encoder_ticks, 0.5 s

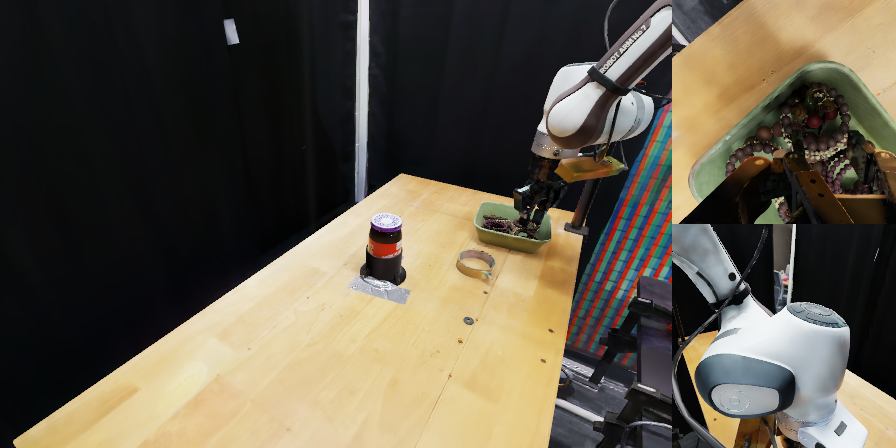R joints -15 13 -9 -140 8 155 2, 448 -201 75, 2 0 -100, 54 84 1, 38. Camera 357 658 484, 55 -67 -50, -78 -63 -1
1883,2200,1950,457,2141,3810,2066,38

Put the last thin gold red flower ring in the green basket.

1880,2162,1927,595,2102,3622,2094,88
